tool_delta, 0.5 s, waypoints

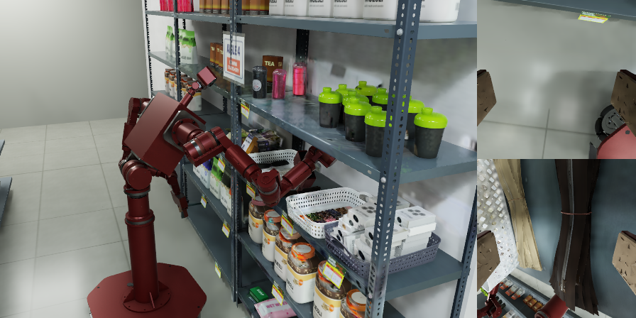R 263 736 1734, -16 79 60, 18 62 -76, 74. L -347 1231 2389, 20 97 11, 50 0 -87, 74. Base. Head -30 56. Camera 814, 0 34 94, 100 0 0

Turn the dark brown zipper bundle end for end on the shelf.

R500505514489500502481 B500500500 E500501
